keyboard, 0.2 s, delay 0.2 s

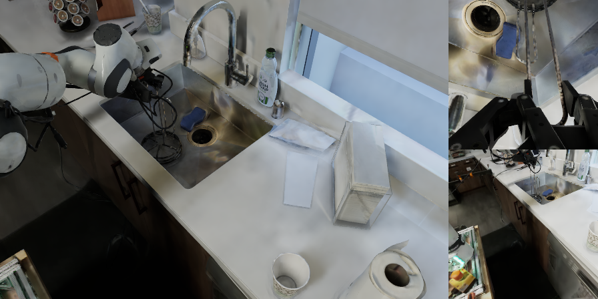R -244 775 949, 12 86 49, -96 -2 28, 38. Camera 932, 0 76 65, 100 0 0

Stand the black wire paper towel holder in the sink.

> f3 x19
